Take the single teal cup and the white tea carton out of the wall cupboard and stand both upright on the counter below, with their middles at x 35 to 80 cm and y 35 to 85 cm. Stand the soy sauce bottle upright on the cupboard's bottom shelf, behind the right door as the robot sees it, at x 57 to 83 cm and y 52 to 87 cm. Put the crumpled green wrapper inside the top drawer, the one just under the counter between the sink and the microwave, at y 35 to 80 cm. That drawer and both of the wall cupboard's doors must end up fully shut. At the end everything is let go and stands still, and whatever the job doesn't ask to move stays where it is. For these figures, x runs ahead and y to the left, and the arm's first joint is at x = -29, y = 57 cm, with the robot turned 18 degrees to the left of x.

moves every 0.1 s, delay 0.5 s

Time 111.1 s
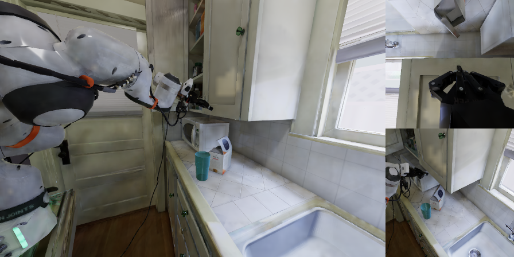C511 R525505433587544524473500596000e424483307

R458505506
R457505507498501501500
R456505508498501501500
R452506512498500502500
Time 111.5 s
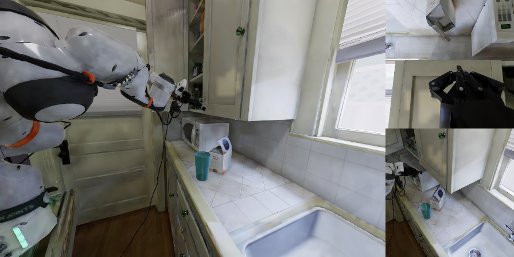C511 R515506440584545529467499595000e423481308

R459505508
R458505509498501501500e485477507
R457505510498500501500e484477508
R453506513497500501500
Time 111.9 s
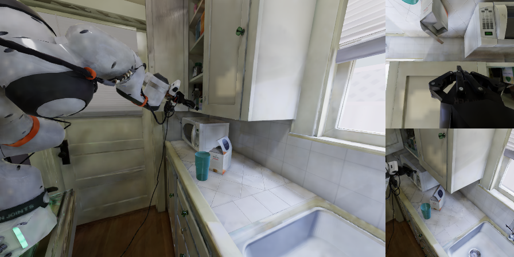C511 R505506446582546534462499593000e422479308

R460505509
R459506510498500501500
R458506510498500501500
R455507512498499501500
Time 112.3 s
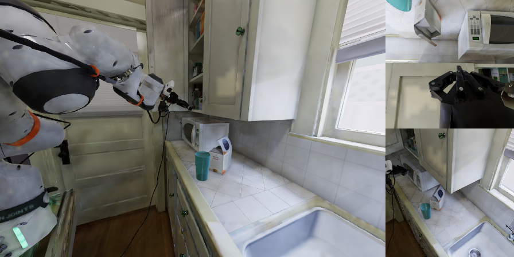C511 R494506452580547538458499591000e422477310

R462507508
R461507509497501501500
R459507510497501501500
R455507512497500501500
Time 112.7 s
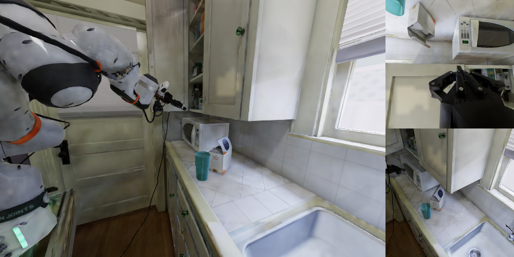C511 R483507459577548541453499588000e421475313

R462506508497501501500
R462507508497501501500
R461507508497501501500
R457507511497500501500e483479516
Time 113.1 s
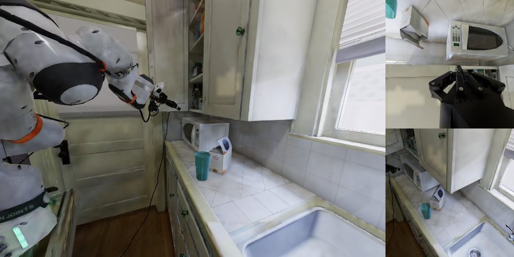C511 R473507466575549546449499586000e421474317

R463507506e483480513
R463507507497501500500
R462506509497501500500
R458507512497500500500
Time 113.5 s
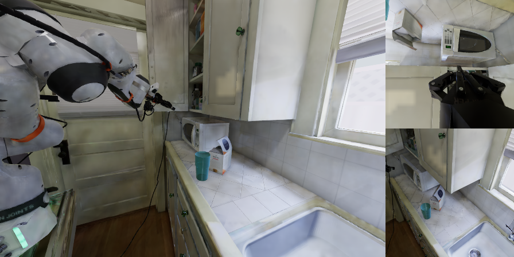C511 R462508473572550549444499583000e420472321

R465507508
R466507509498501500500
R466508511498501500500
R463508514497500500500
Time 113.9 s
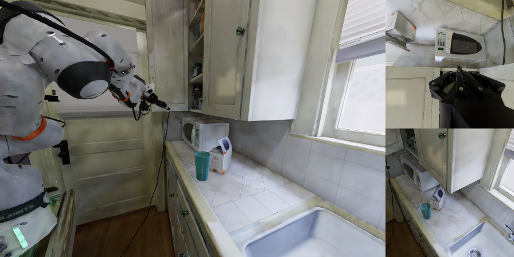C511 R452508479568551552440499580000e419470326

R471508510497501500500
R470508511497501500500
R469507512497501500500
R465508515497501501500e479483524
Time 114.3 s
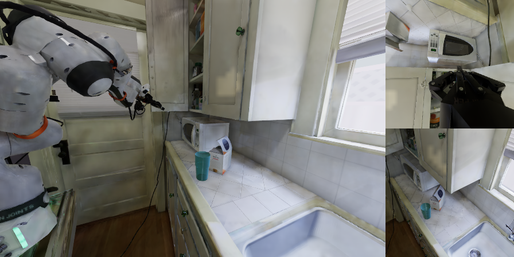C511 R440508485565551556436499577000e418469331

R471507511497502500500e480484520
R470506512498501500500
R469506513498501500500
R465507516498500500500
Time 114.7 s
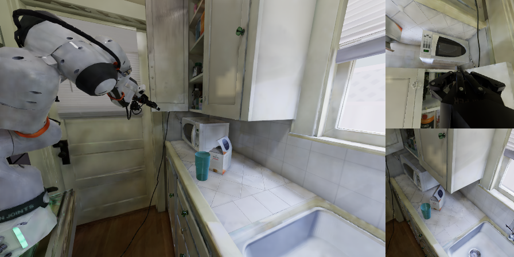C511 R430509491562552559432499573000e417468337

R472507512
R471506513498501500500
R470506514497501500500
R466506517497500500500
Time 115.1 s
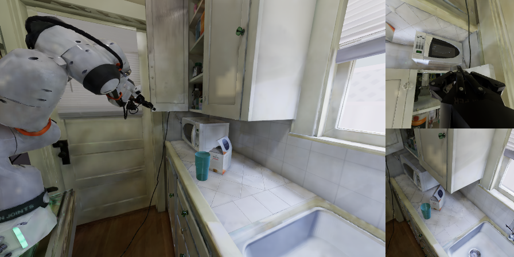C511 R419510498559553561428499570000e415467344

R473505512e477488519
R475502516497501500500e475489522
R477498519497502499500
R476495525498501499500
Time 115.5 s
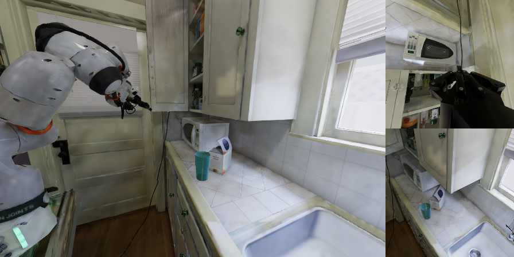C511 R409510504556554563425499566000e412467351

R480496520
R484494521497502499500
R490494519497503499500
R494493518497503499500
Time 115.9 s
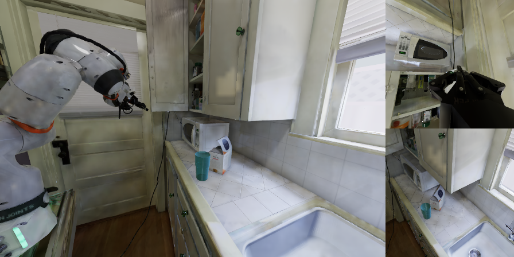C511 R399511511553555565423498564000e409467358

R495495515497503499500
R496498511496503500500
R498501507496503500500
R498504504495503501500e490501511
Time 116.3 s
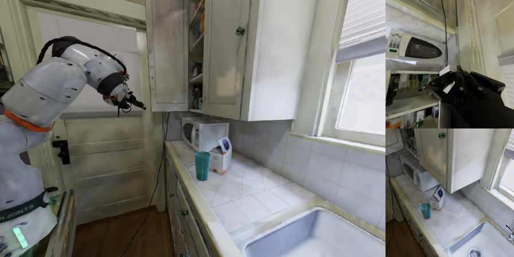C511 R392509521551554567422498562000e404467367

R499506502495503501500
R499506501496503501500
R499505501496503501500
R498506501496503501500
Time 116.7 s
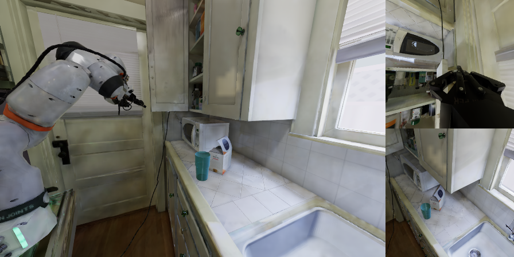C511 R389505527552553567421498562000e401468373

R498506500496503501500
R499508498495503501500
R500509495495503501500
R501510493495503501500
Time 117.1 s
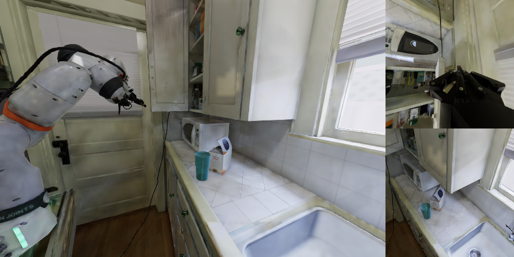C511 R388504531552553567422499562000e398469376

R502511492496503501500
R502511492496503501500
R502511492496503501500
R501509493496502501500
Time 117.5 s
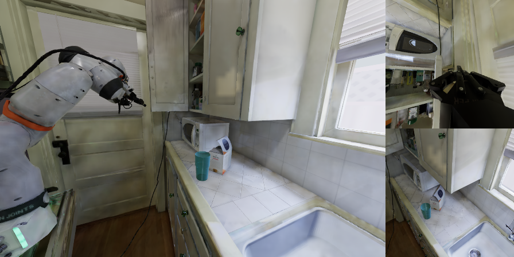C511 R387503533552553567422499562000e397470377

R499506494
R499503496
R500501497
hold
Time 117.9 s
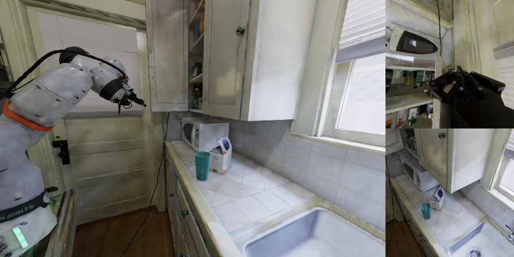C511 R388503533553554566422499563000e397470378

hold
hold
hold
hold
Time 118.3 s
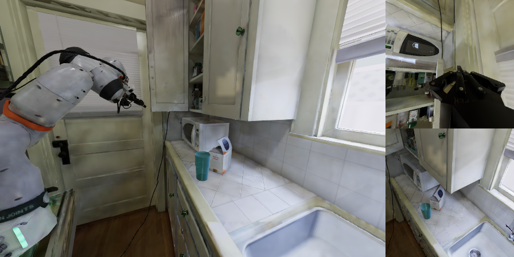C511 R388505531553556563423500564000e397470378

hold
hold
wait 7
R513499507
R525499513
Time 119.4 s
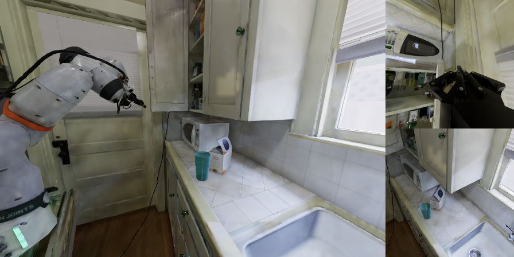C511 R388505531553556563423500564000e397470378

R537499516
R543500520
R537502514502499501500
R530503507
R522503500
R517502494e506495488
R515502489502499500500e505491484
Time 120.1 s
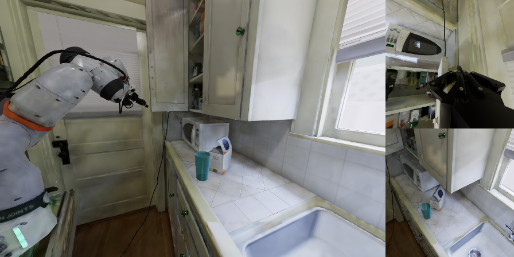C511 R395505531555556562424502565000e398470377

R518502486
R524501480502501499500
R528501476502502499500
R533500471503503499500
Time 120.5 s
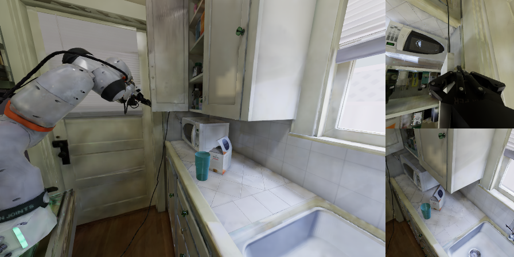C511 R404505531555556562425501566000e401471376

R536500469503503499500
R538499467504503499500
R539499467504504499500
R531498474504503499500e496484471
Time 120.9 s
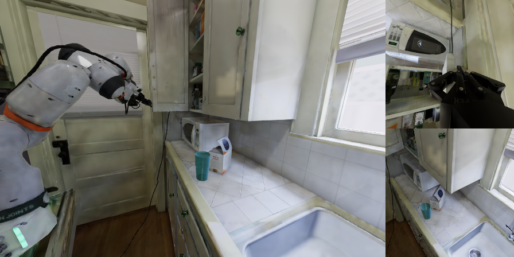C511 R407505527555556562424502565000e403469371

R530498476504503499500e494484474
R530496477504503499500
R530495477504503499500
R534494477505503499500
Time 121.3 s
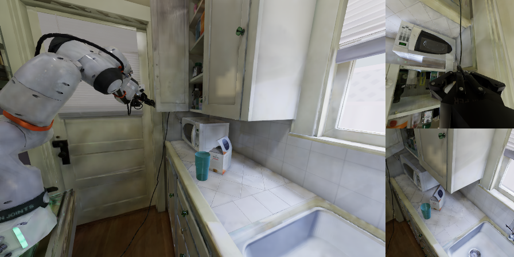C511 R418505518557555561426502567000e405465362

R537495477505503499500
R540494478505503499500
R530494485505502498500
R531493489505502498500
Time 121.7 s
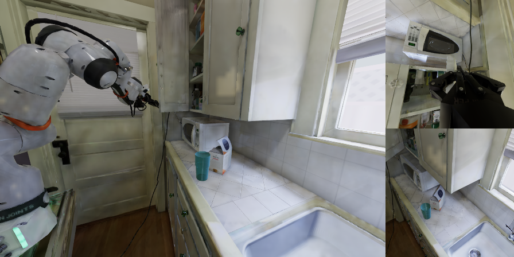C511 R429506510560553560428503569000e406462354

R533492491505502498500
R538491492506502498500
R531492495505501498500e500499495
R536493498505501498500e503502498
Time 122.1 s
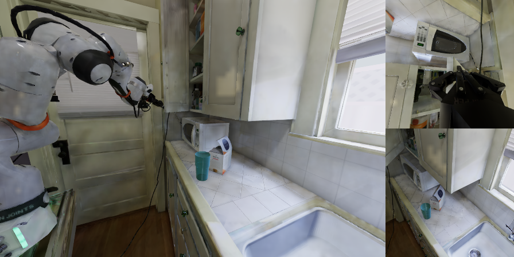C511 R441507502562552558431502572000e407461347

R540492502506501498500
R547489504506502497500
R538489505506501497500
R540489509506501498500
